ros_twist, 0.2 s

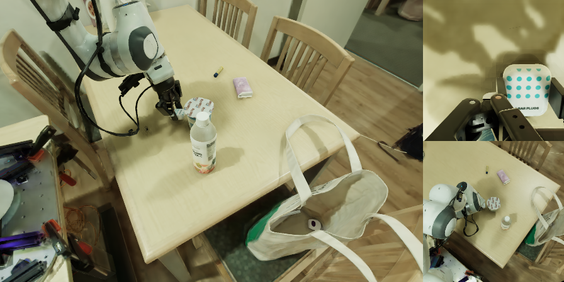R 530 120 21, 18 -17 -97, 71 70 1, 44. Camera 358 -423 556, 31 54 -78, 87 -50 0

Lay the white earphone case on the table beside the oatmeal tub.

twist: {linear: {x: 0.064, y: 0.065, z: 0.005}, angular: {x: 0.20, y: 0.17, z: -0.60}}
gripper: {position: 0.004}
